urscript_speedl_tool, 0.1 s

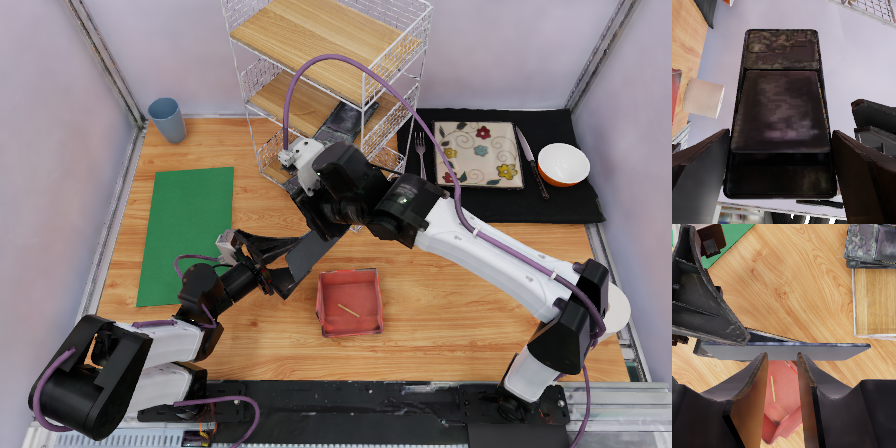R -51 701 424, -59 66 47, 63 0 78, 23. L -89 790 398, 75 2 66, -19 -95 26, 75. Camera 971, -2 86 51, 100 2 0

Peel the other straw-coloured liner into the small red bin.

speedl(in_tool([0.122, 0.032, 0.132, -0.24, -0.13, 0.21]), a=5) # right
rq_move(188) # right
speedl(in_tool([0.005, -0.004, 0.001, 0.01, 0.03, 0.04]), a=5) # left
rq_move(154) # left
